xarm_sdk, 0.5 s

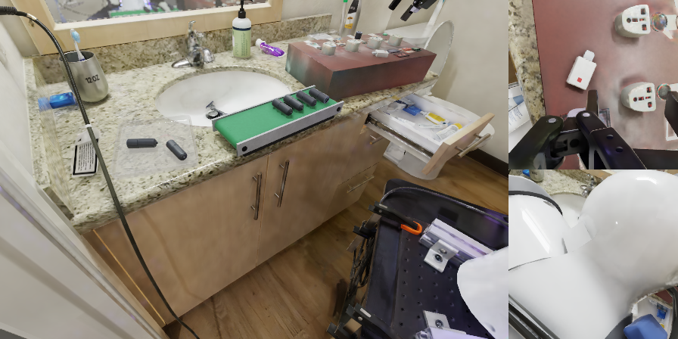R 595 313 203, -6 37 -93, 69 69 23, 55. Camera -309 314 354, 65 30 -70, 45 -89 4
arm.set_servo_cartesian([594.9, 312.9, 202.9, 166.0, -17.1, 139.4])
arm.set_gripper_position(537)

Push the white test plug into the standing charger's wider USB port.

arm.set_servo_cartesian([585.2, 276.8, 169.6, 172.2, -39.4, 123.5])
arm.set_gripper_position(533)
